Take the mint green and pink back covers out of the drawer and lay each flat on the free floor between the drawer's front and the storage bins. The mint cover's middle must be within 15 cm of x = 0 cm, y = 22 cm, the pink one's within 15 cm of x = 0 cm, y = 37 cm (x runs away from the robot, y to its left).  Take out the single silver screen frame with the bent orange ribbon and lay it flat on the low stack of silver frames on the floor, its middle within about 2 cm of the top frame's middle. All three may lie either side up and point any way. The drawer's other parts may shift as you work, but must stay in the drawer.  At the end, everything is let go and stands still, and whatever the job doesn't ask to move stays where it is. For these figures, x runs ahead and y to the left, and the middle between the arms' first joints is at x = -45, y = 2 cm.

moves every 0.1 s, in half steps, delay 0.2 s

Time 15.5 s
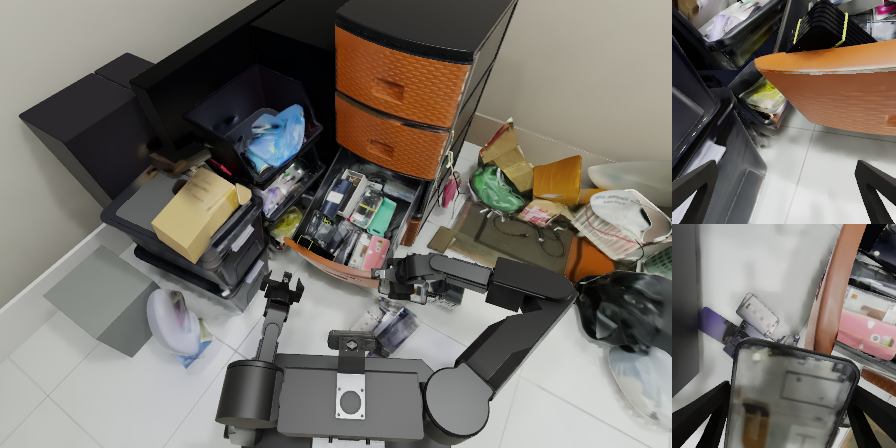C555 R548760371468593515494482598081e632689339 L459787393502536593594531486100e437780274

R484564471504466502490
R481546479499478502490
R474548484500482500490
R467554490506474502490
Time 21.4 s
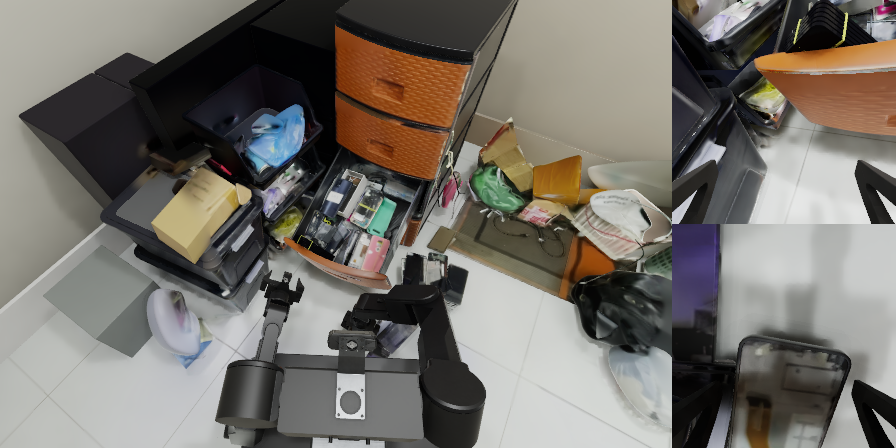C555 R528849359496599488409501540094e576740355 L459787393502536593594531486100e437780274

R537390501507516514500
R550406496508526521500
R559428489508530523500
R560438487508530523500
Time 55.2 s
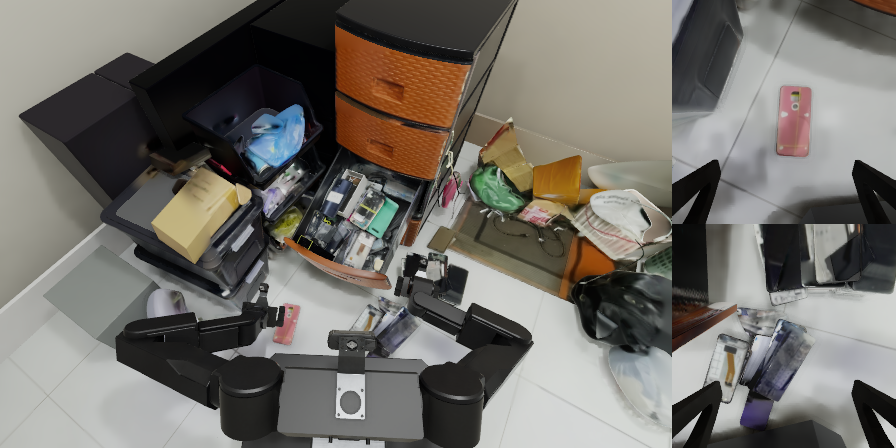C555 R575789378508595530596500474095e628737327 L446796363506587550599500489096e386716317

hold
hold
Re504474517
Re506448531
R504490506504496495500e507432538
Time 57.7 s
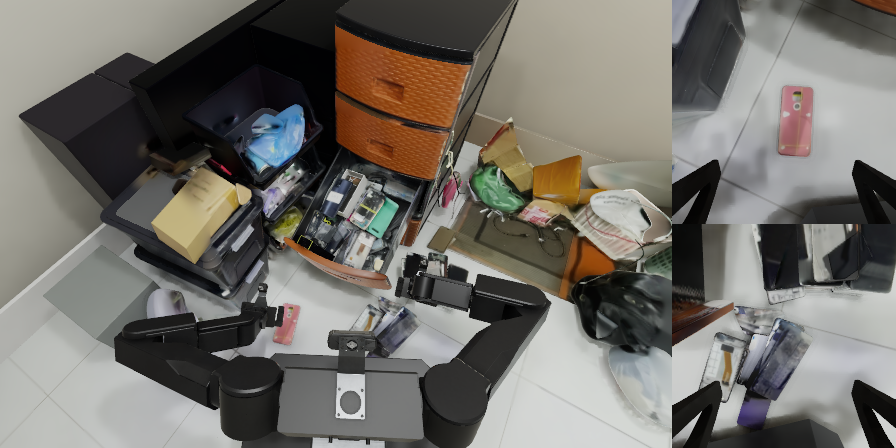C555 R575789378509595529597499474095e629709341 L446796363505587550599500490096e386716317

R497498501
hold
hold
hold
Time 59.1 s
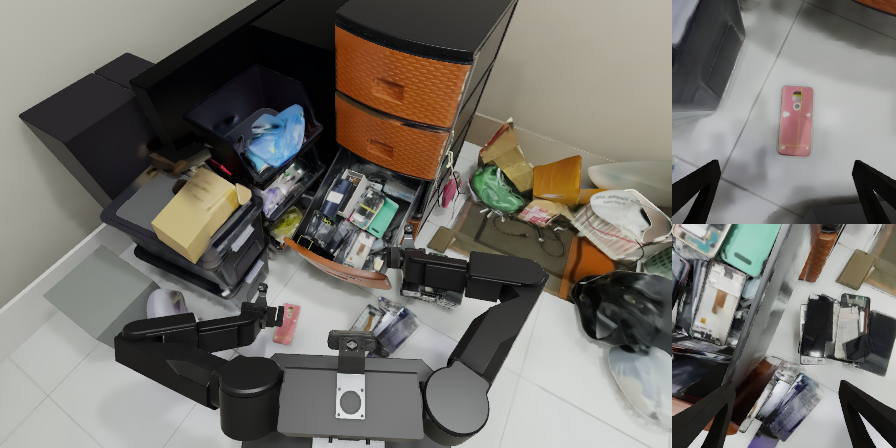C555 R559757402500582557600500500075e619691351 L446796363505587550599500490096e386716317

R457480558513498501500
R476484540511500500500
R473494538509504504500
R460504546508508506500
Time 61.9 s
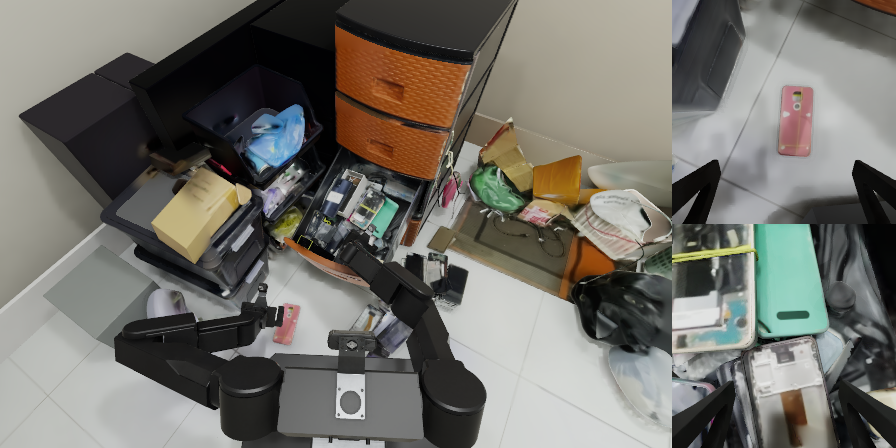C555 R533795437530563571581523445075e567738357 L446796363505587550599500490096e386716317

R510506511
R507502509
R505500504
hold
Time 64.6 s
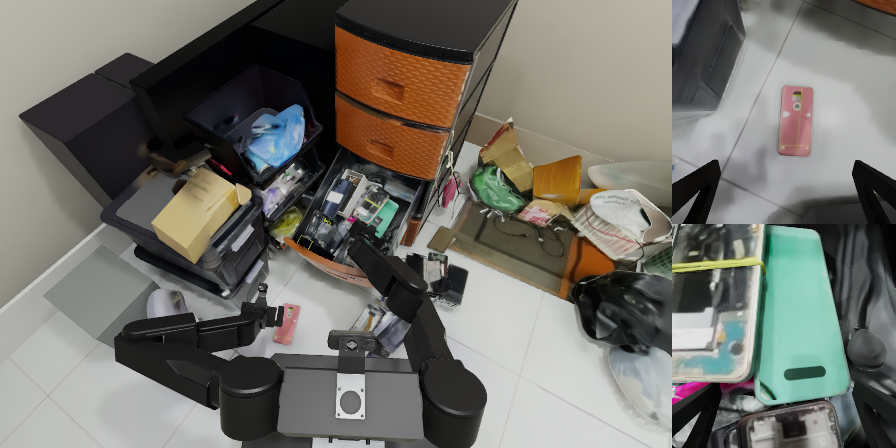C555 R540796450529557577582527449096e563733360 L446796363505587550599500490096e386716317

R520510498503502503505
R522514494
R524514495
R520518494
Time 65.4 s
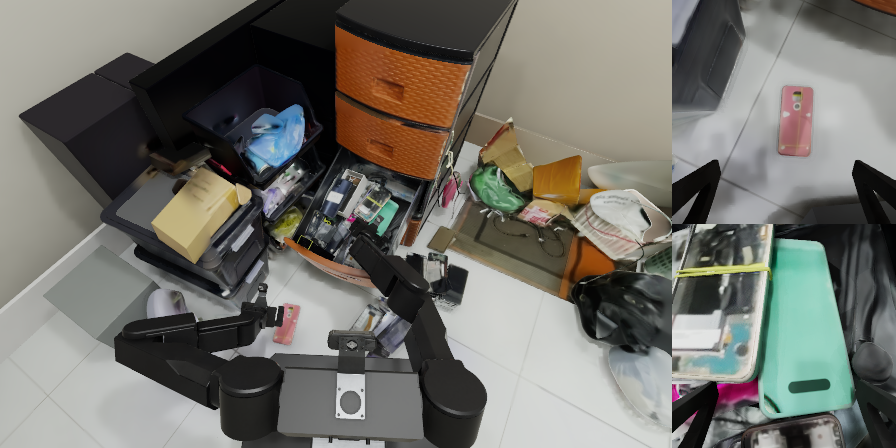C555 R540795452528554579582529451100e564733360 L446796363505587550599500490096e386716317

R516514494
R513514495
R513512495
R513510495
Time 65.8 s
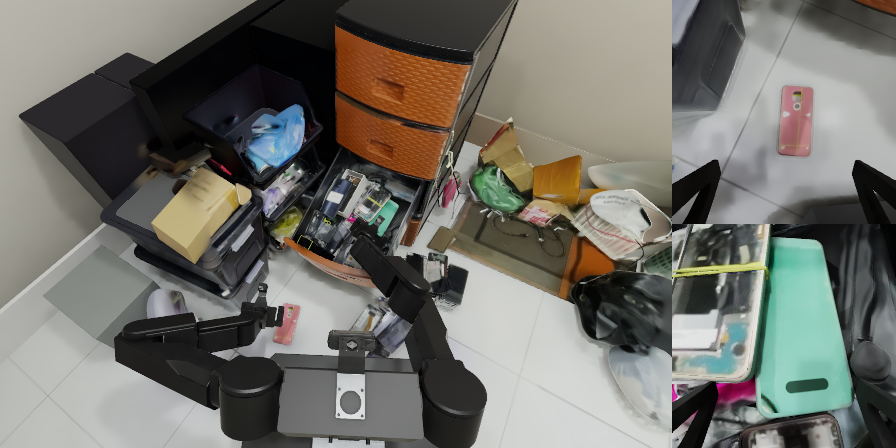C555 R541795452527554579582530451100e564733359 L446796363505587550599500490096e386716317

R512508497
R512506498
R509504500
R509504500
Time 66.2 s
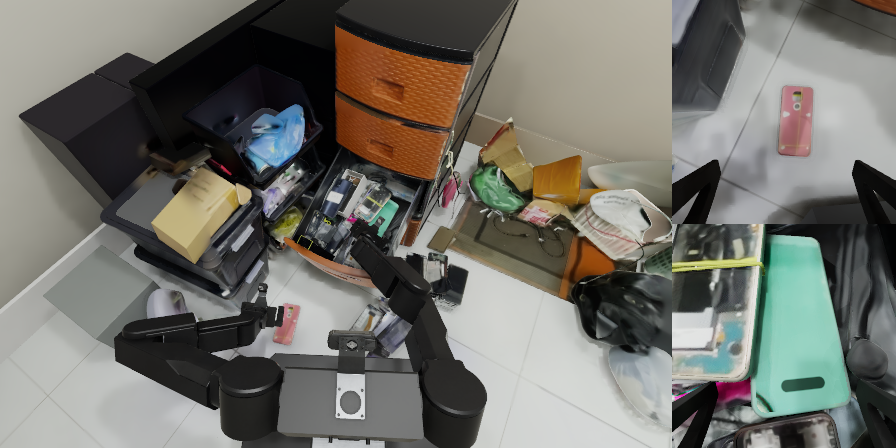C555 R541796451528555579582530451101e565734359 L446796363505587550599500490096e386716317

R509504500
R509504500
R506502501
R504500500
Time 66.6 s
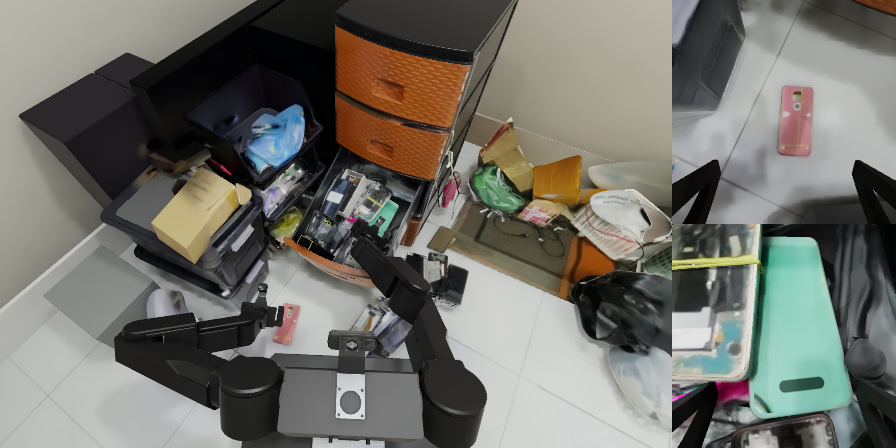C555 R542797451528555579582530450101e565734359 L446796363505587550599500490096e386716317

R504500500
hold
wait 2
R508502497493500495500
R514506493488500488500
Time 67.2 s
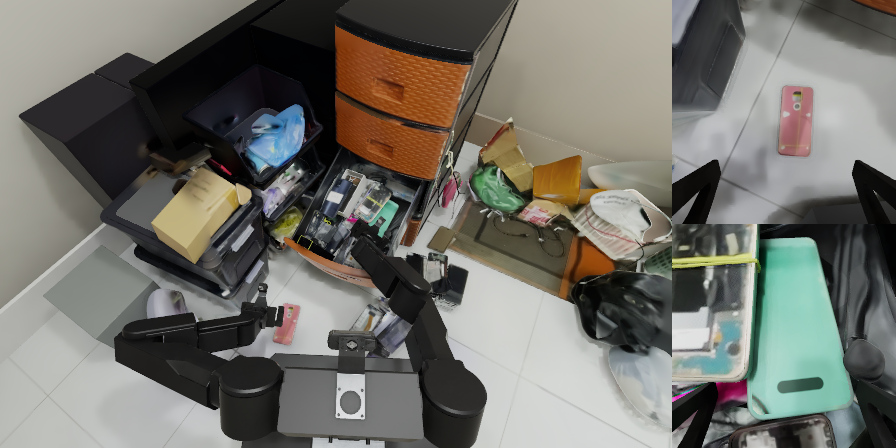C555 R542797451528555579582530450101e565734359 L446796363505587550599500490096e386716317

R513502495490500487500
R500500500500500500500
R500500500
hold
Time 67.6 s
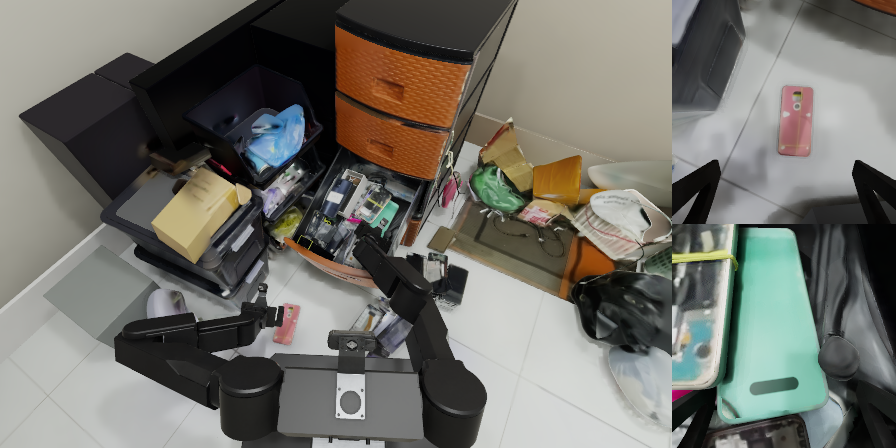C555 R546799449532559574581525446101e566734359 L446796363505587550599500490096e386716317

hold
R497500501503500503500
R496500500505498509500
R493502501506496511500
R490502502507496509500
R488502503507496509500
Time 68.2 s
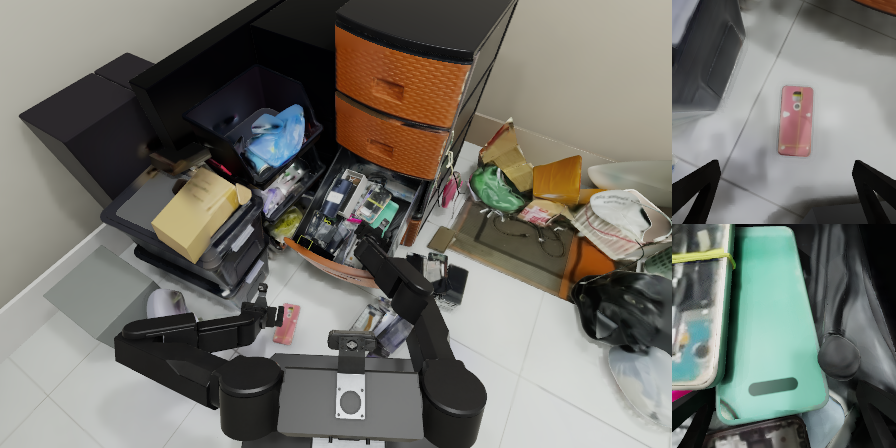C555 R546800449529559575580528447101e567735359 L446796363505587550599500490096e386716317

R488502503506496511500
R488500502503496508500
R500500500500500500500
R500500500500500500500
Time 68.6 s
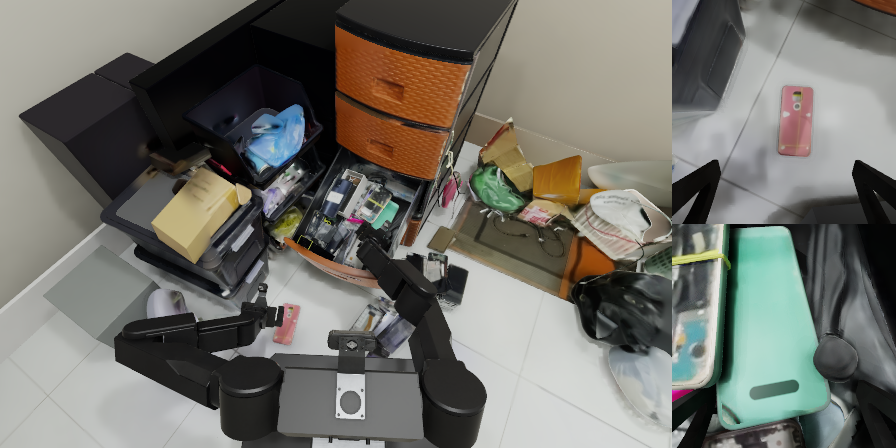C555 R547800449526558577579533448101e570736358 L446796363505587550599500490096e386716317

R495498502
R499492497
R504486491
R498486495e524504495
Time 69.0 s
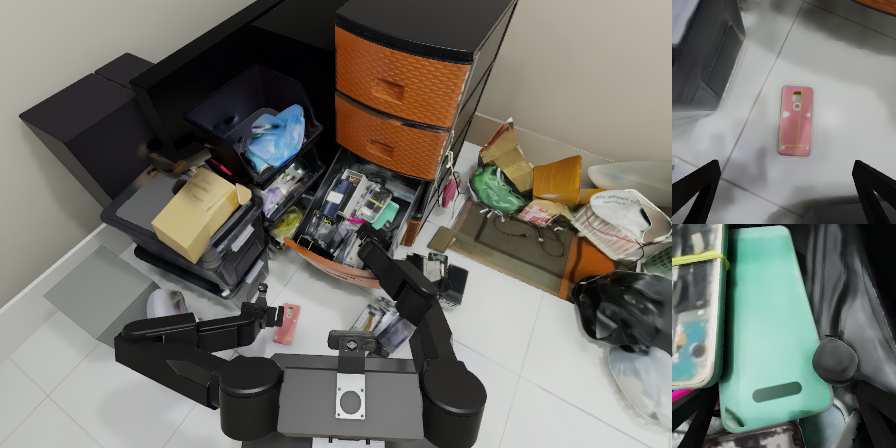C555 R548800449527558577578533447101e571737358 L446796363505587550599500490096e386716317

R496488498e510502498
R496486498
R499490502
R499492502
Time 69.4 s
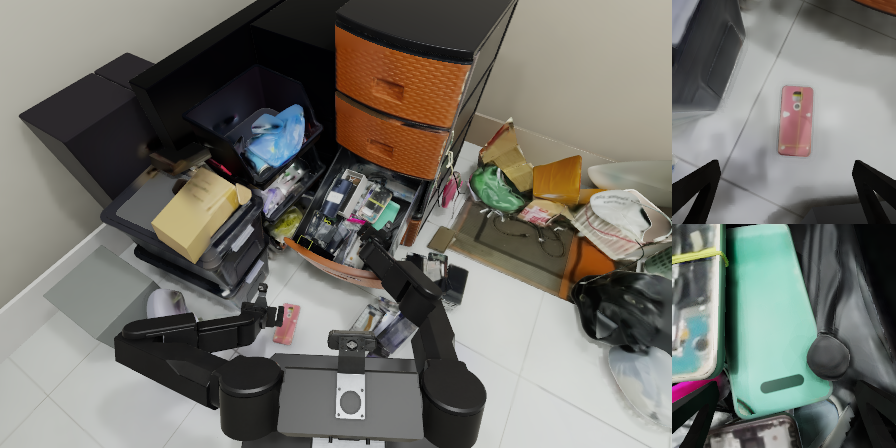C555 R547800448525559577579534448099e573737357 L446796363505587550599500490096e386716317

R499492502
R496488498
R496486494503498497500
R492486494504494495496
R492488492504492495500
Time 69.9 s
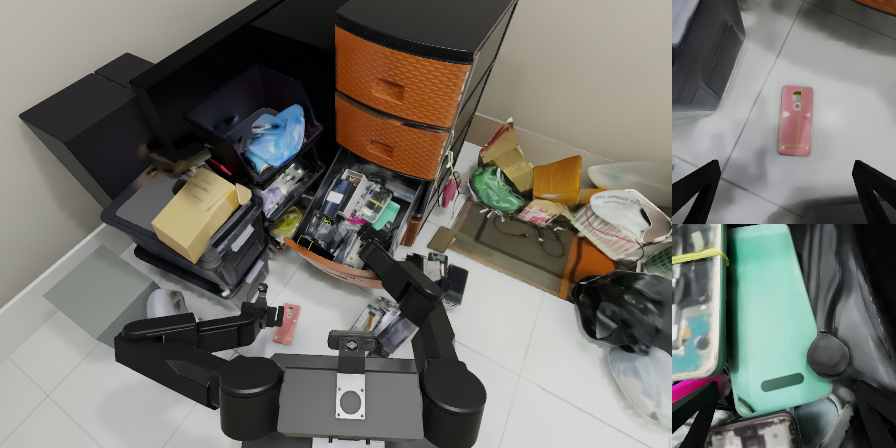C555 R547800447525559577579534448099e574737357 L446796363505587550599500490096e386716317

R492490494507492494492
R488490497507492494495
R487490499504494495500
R484490502503494497500
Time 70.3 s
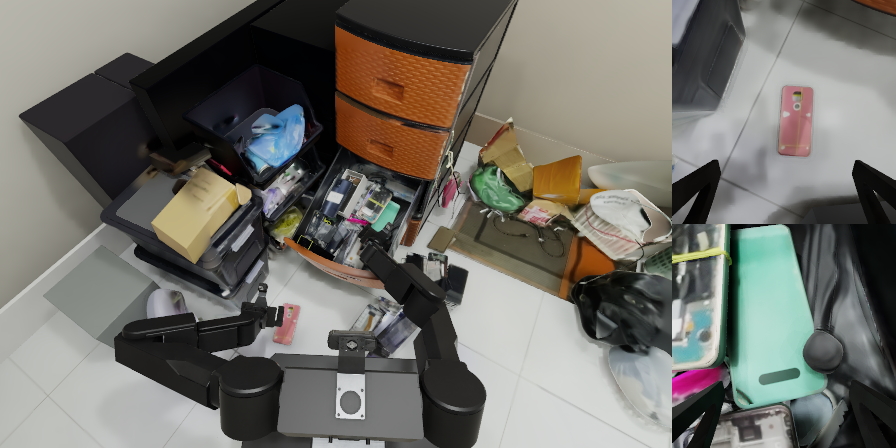C555 R548799446525557578580533450087e576739356 L446796363505587550599500490096e386716317

R484490502503494497500
R486490503503494499500
R486488503
R486488503
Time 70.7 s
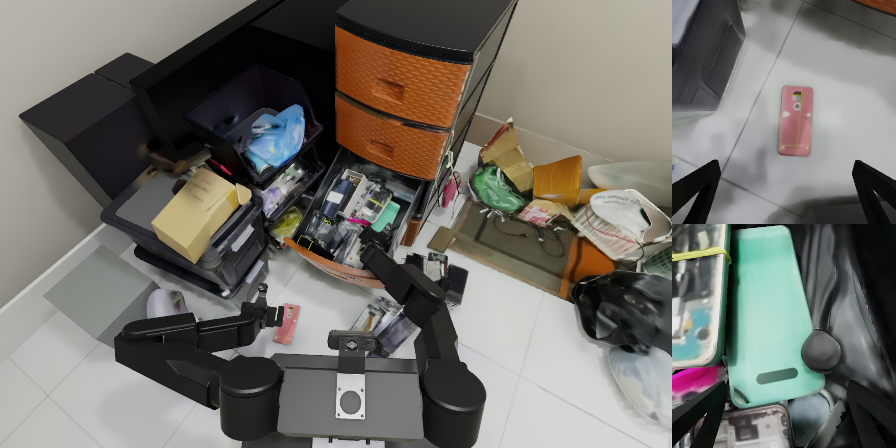C555 R548799446525557578581532451087e577739356 L446796363505587550599500490096e386716317

R486488503
R488490503
R488490503
R489492504
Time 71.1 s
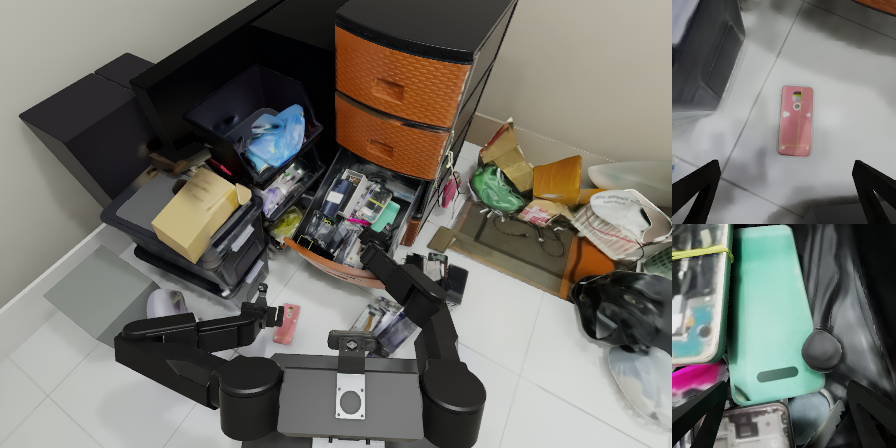C555 R547799446524557579582532452087e577739356 L446796363505587550599500490096e386716317

R492492503
R490492502
R490494502
R492496503
R493498501
R494498499
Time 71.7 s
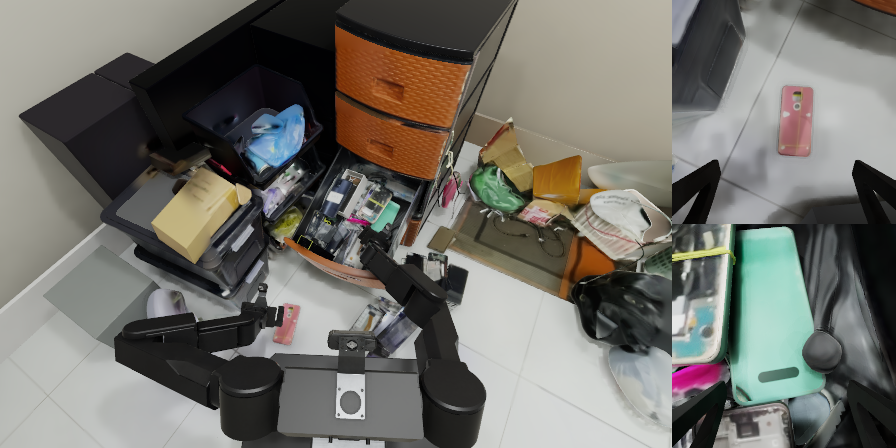C555 R547799446524556579582532452088e577738356 L446796363505587550599500490096e386716317

R494498499
R493498501
R494498499
R496498500
R494500499
R496500500
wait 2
Re498474514
Re499468517
R510486511504498491500
R516490509
R513502501
R509504500
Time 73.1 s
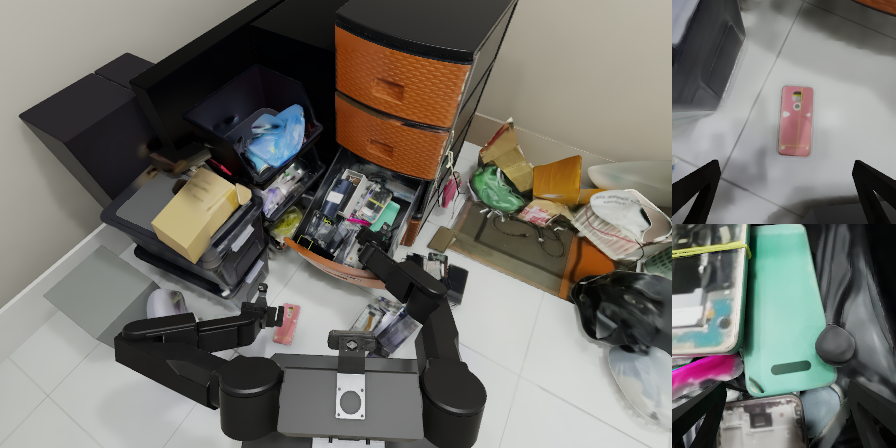C555 R545798446523556580583532454088e576736357 L446796363505587550599500490096e386716317

R507502499
hold
hold
R497496501
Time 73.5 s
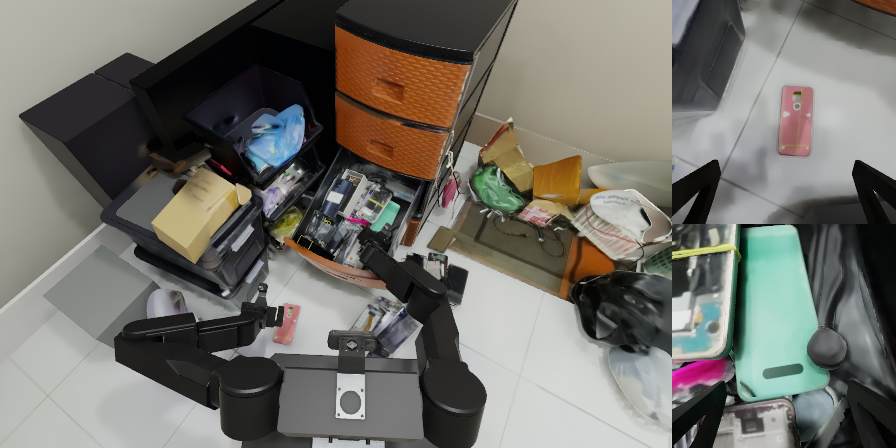C555 R547799445524556579582532452088e577735358 L446796363505587550599500490096e386716317

hold
hold
hold
R497504503501500503500
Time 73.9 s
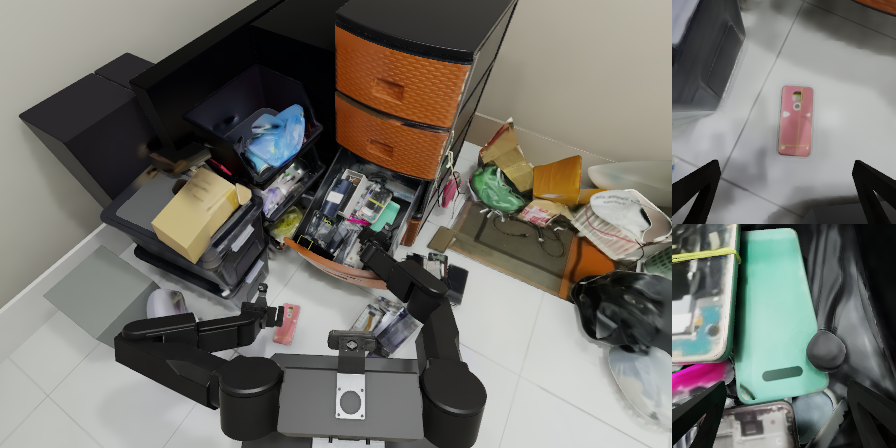C555 R547799446524556579582531453088e577735358 L446796363505587550599500490096e386716317

R495510507500500504500
R496512505
R497512503498502504500
R485512504e485514495
R484510502e485512495
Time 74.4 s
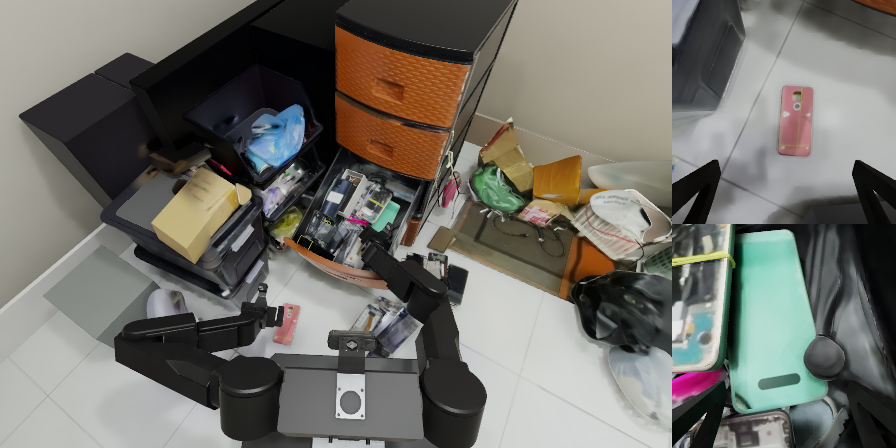C555 R548799447524555580582533453088e577735358 L446796363505587550599500490096e386716317

R481512494498500506500
R481514489
R482514490
R485514489
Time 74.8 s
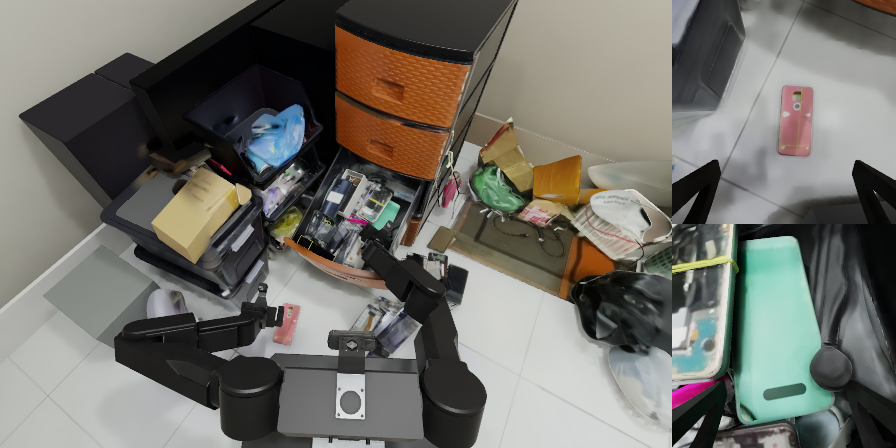C555 R548799449524555580581534453088e575735358 L446796363505587550599500490096e386716317

R485514489
R484512491
R487508494
R490500498
hold
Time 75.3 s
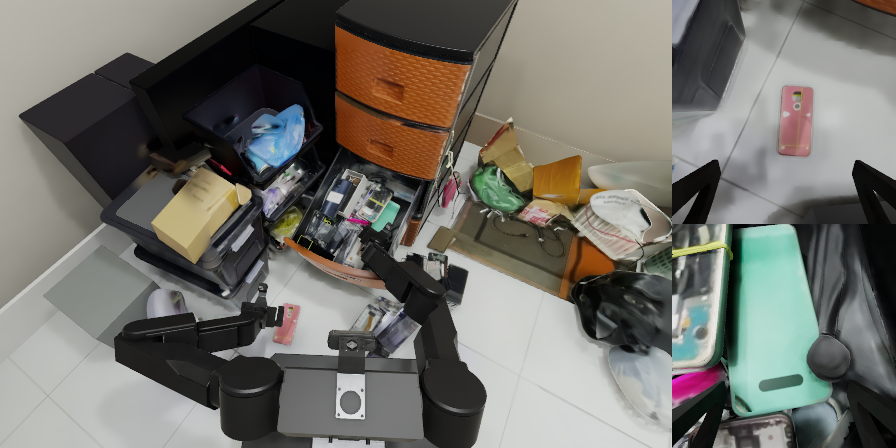C555 R547800448523556580581534453088e575736357 L446796363505587550599500490096e386716317

hold
hold
R499506502500500504500
R498510504500502509500
R504514502501502507500
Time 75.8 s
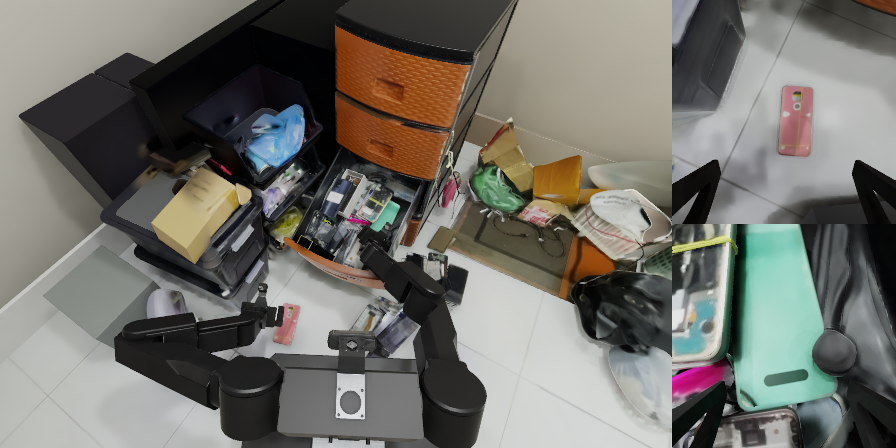C555 R545800448521556580581536454088e575737357 L446796363505587550599500490096e386716317

R506516502500504504500
R506516501
R506512501
R505510498
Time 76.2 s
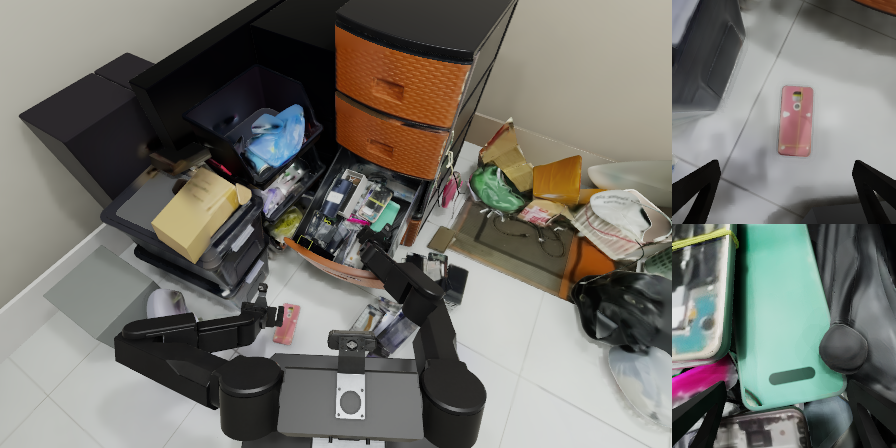C555 R545802448520555581580539454087e574737357 L446796363505587550599500490096e386716317

R507512499
R507510499
R507510499
R507510499
R507512499
R507512499
R507510499
R507510499
R507510499
R507510499
R507510499
R507510499
R507510499
R507512499
R504500495499500502500
R499492493
R506490492495502507500
R519492497491506511500
R531496505493508506500
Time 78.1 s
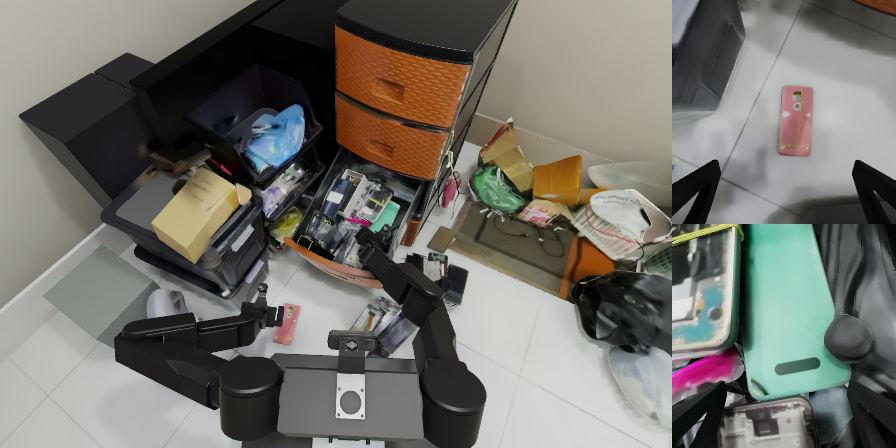C555 R542801447517557580579541454088e575738357 L446796363505587550599500490096e386716317

R526498511
R515496511
R518496510
R509490508e503502499
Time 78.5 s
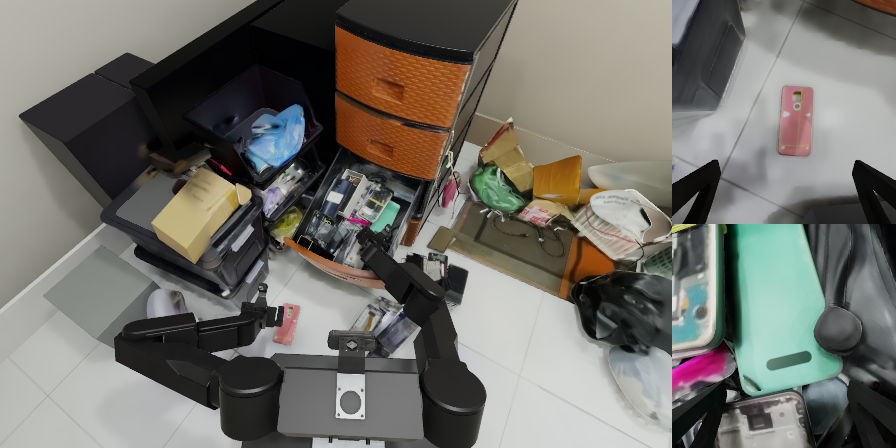C555 R545803446518561577576541450088e576738356 L446796363505587550599500490096e386716317

R507490509e503502499
R500494504
hold
hold
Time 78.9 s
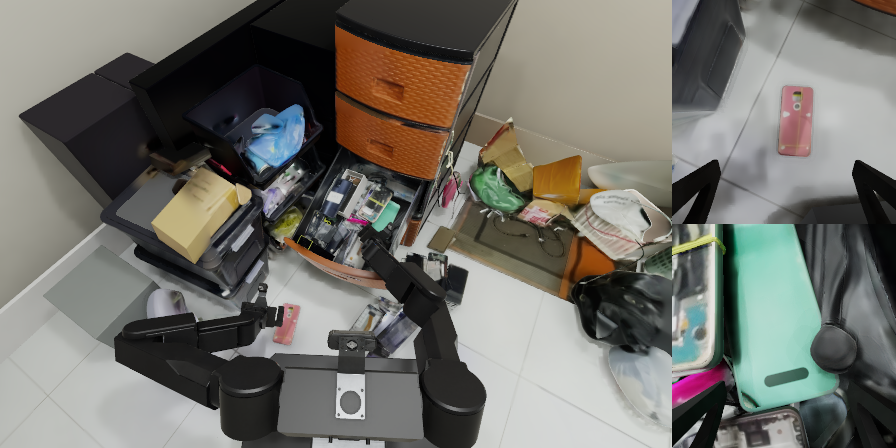C555 R546801447518560578576542450088e576738356 L446796363505587550599500490096e386716317

hold
hold
hold
hold
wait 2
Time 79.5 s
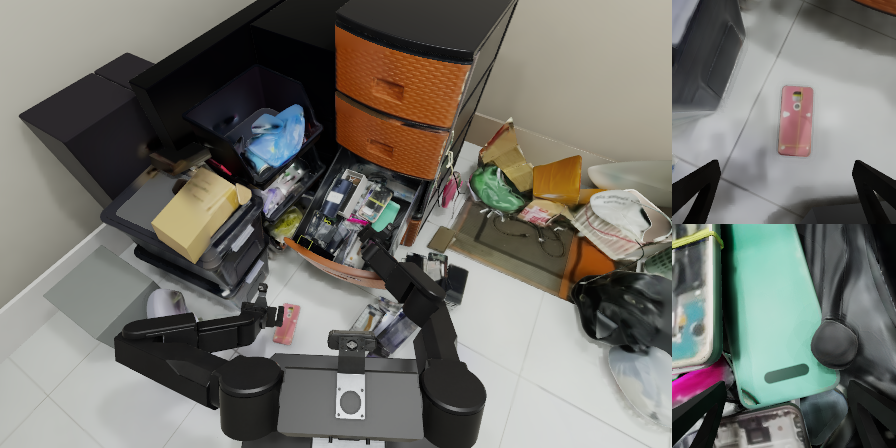C555 R545801447519560578576541450088e576738356 L446796363505587550599500490096e386716317

R503504503
R505506504
R505510504
R505510504
R505512504
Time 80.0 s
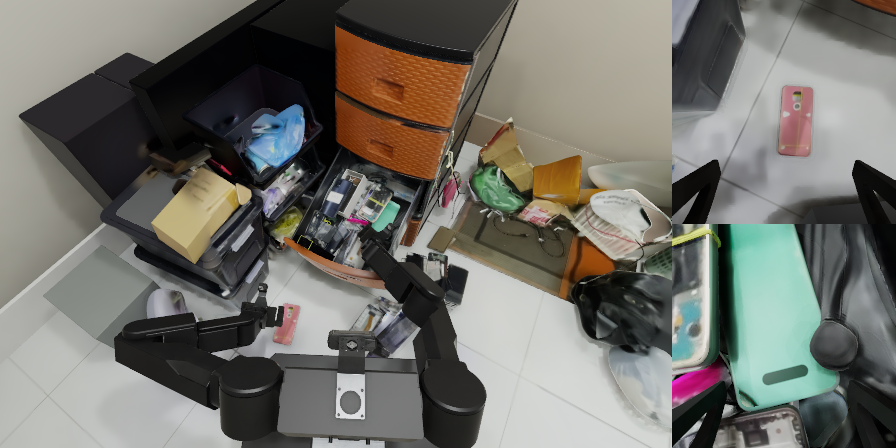C555 R546802448519560578576541450087e575738356 L446796363505587550599500490096e386716317

R506512507
R506514507
R505514509
R505514509
R505514509
R505514509
R505514509
R505514509
R505514509
R505514509
R505514509
R505514509
R505514509
R503514508
R505514509
R505514509
R502502501
R498490495
R503484497504506502500
R507480503511512505500
R508496506506510507500
R508516501
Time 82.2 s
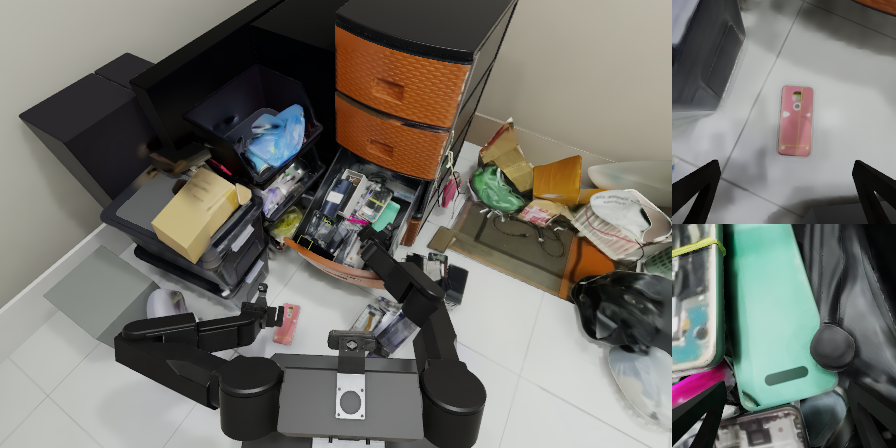C555 R547799448523557579574543448088e575738356 L446796363505587550599500490096e386716317

R505518498
R503510497
R501506498
R499506497
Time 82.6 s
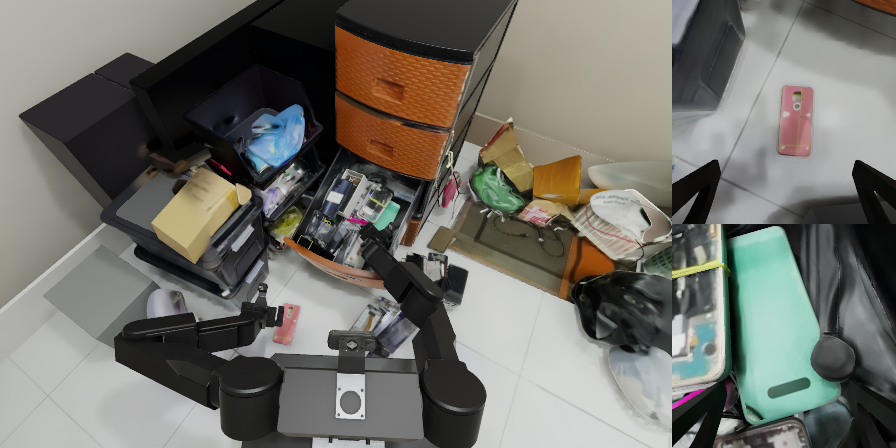C555 R547800449523557579573544447088e575738356 L446796363505587550599500490096e386716317

R499504497
R499504497
R499504497
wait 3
R503506499
R504510502
R506512501
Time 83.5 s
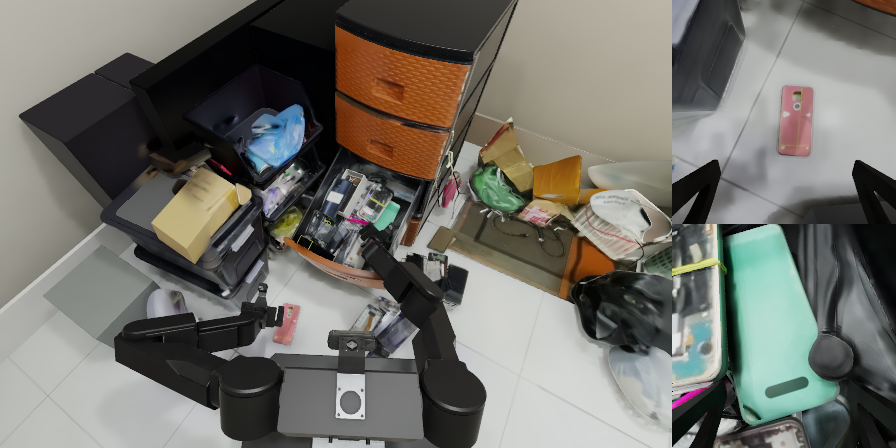C555 R547800449523557579572544447088e575738356 L446796363505587550599500490096e386716317

R506512501
R504510502
R502510501
R502512501
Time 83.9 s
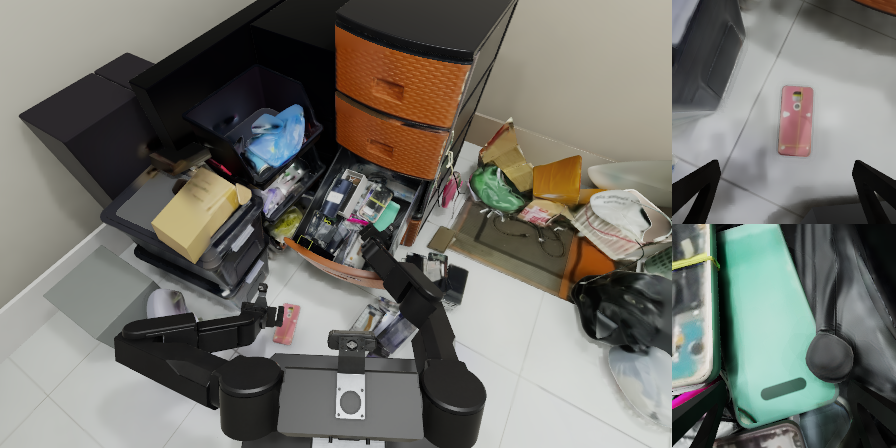C555 R548802449523557579572545447088e574739356 L446796363505587550599500490096e386716317

R503512499
R500500500
R500500500
R499490497
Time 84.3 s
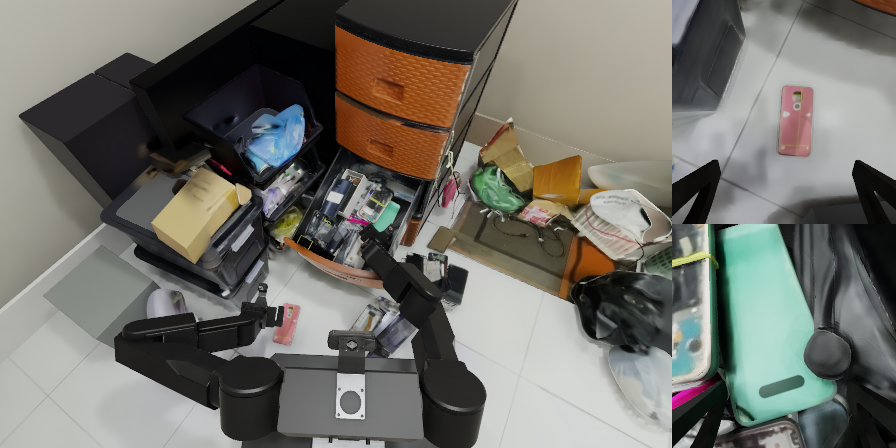C555 R547802449523557579572544447087e574739356 L446796363505587550599500490096e386716317

R499490497
R499490502
R506496502
R510498502
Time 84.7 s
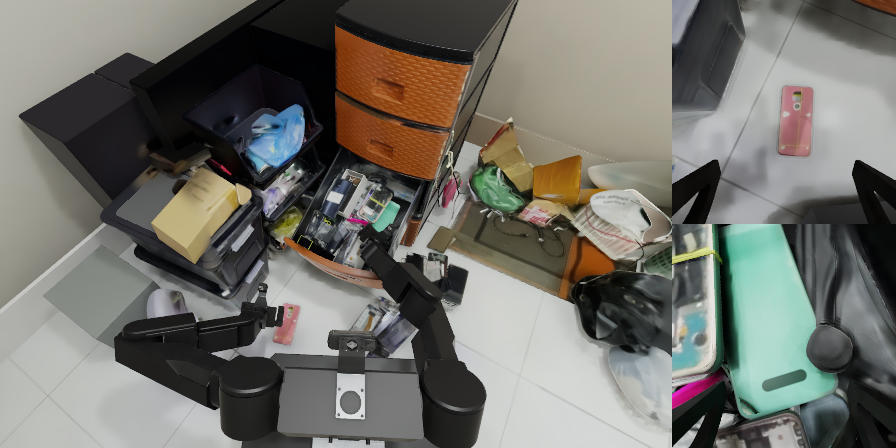C555 R546801448523558578572544447088e574739356 L446796363505587550599500490096e386716317

R510498502
R510498502
R508498501
R504498500
hold
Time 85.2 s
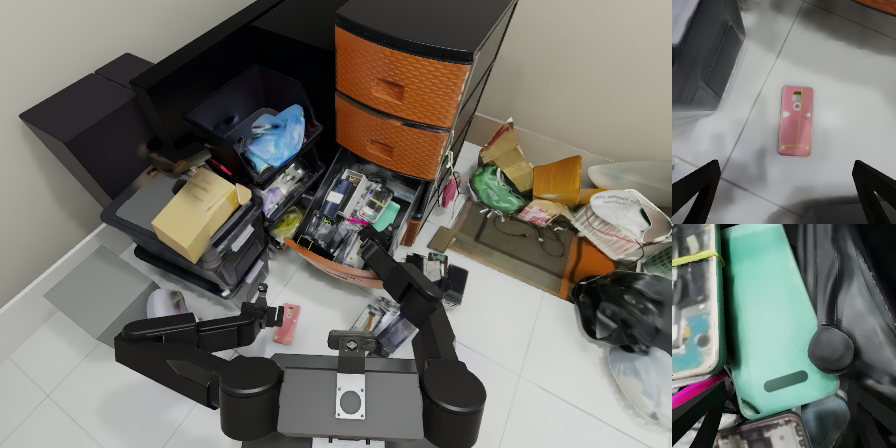C555 R547801448523558578572544447088e575739356 L446796363505587550599500490096e386716317

hold
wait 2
R498498495498504495500
R498496490495506487500
R484494491493504486500
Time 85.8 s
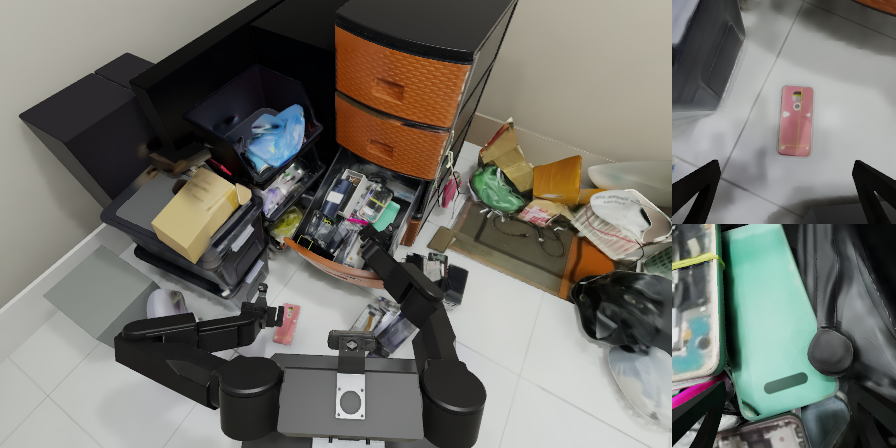C555 R548801448525558578572542445088e574739356 L446796363505587550599500490096e386716317

R478492490492504483500
R480490502496502489500
R480490511
R486492511
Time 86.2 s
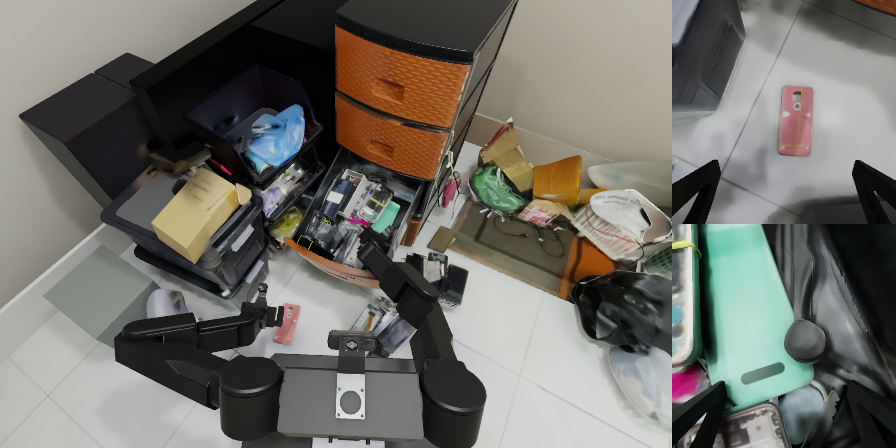C555 R548802445533560573573533440088e571738357 L446796363505587550599500490096e386716317

R492496509
R485494509
R483492508
R483494508
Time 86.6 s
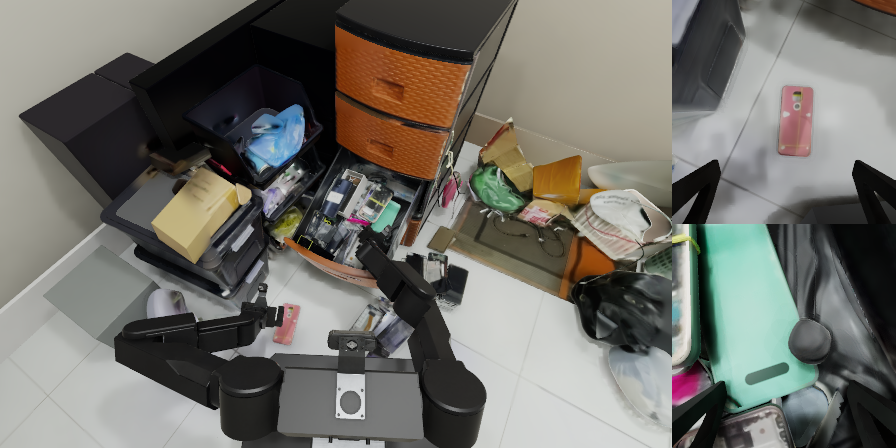C555 R548803446534560573573533439088e569737357 L446796363505587550599500490096e386716317

R483494508
R485494509
R485496509
R486494507
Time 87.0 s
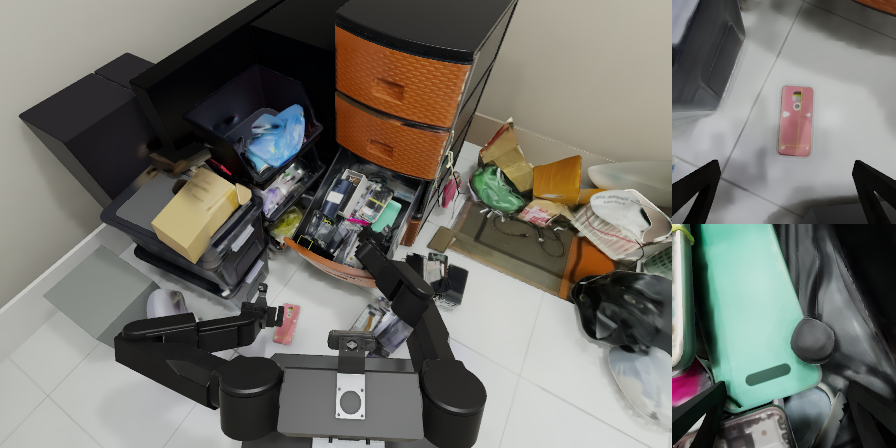C555 R548803446534560573573533440088e568737357 L446796363505587550599500490096e386716317

R487494505
R488492503
R488492503
R487492505
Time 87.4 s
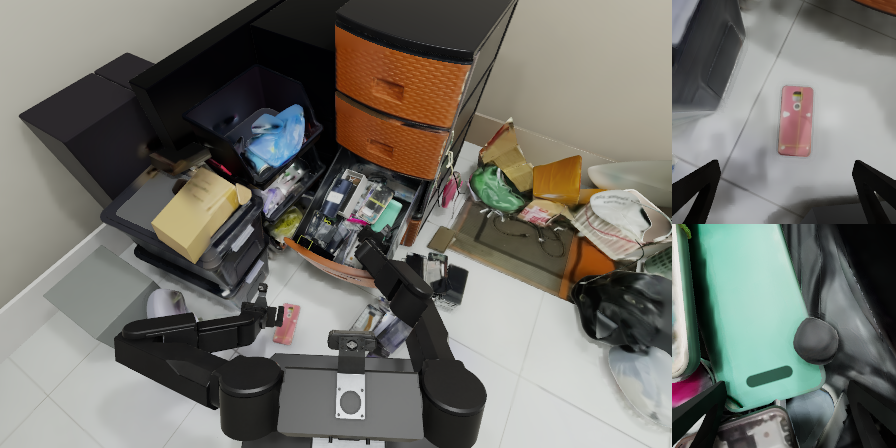C555 R547804446534560573573533440088e567737358 L446796363505587550599500490096e386716317

R487492505
R488494503
R488494503
R488494503
R488494502
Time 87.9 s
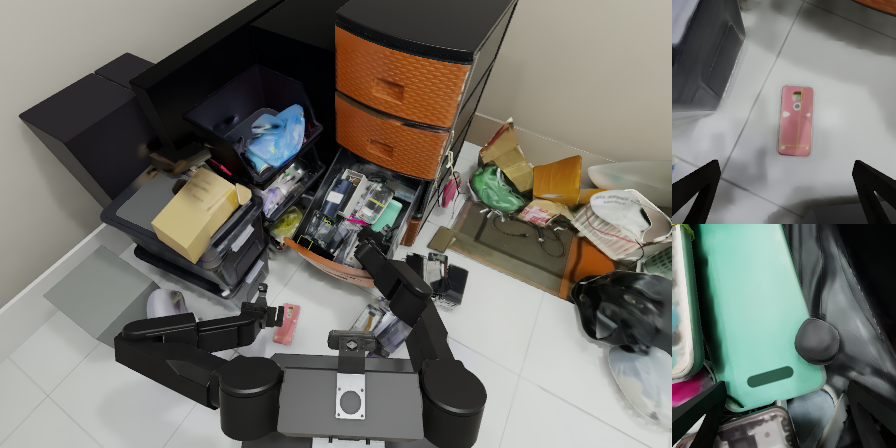C555 R547803447534559573573532440088e566736358 L446796363505587550599500490096e386716317

R490496502
R493498501
R496498500
hold
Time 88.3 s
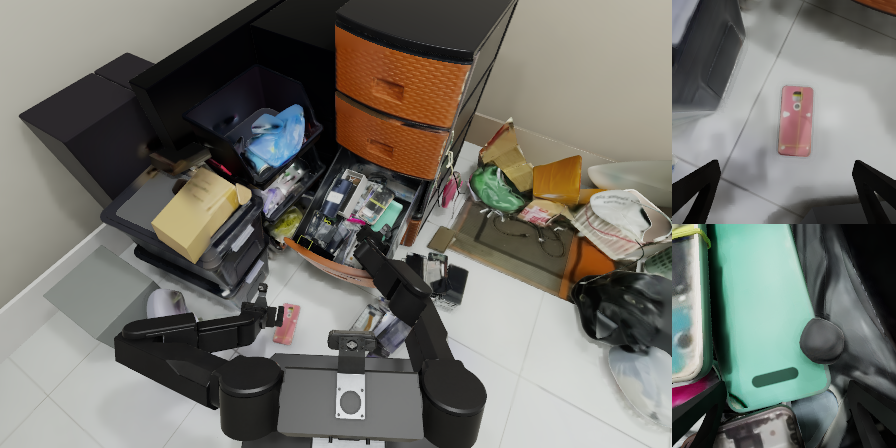C555 R546803447534559573573532440088e566736358 L446796363505587550599500490096e386716317

hold
hold
R504500502500498500495
R506502502499496502494
R509502504497492501500
